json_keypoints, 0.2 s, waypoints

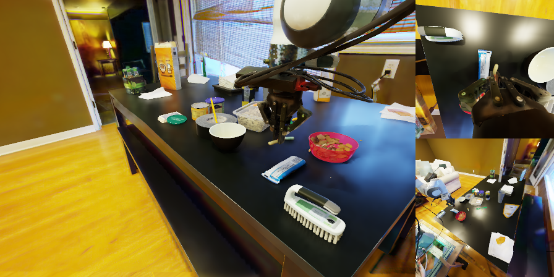R 412 97 89, 3 0 -100, 100 2 3, 11. Camera 154 506 322, 73 -53 -44, -61 -79 -6
{"arm": {"points": [408.7, 96.8, 208.5, 396.9, 96.4, 88.1, 427.9, 97.0, 89.1]}}

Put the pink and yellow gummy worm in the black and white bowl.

{"arm": {"points": [399.0, 99.1, 218.5, 389.3, 99.2, 98.5, 409.3, 99.3, 98.5]}}
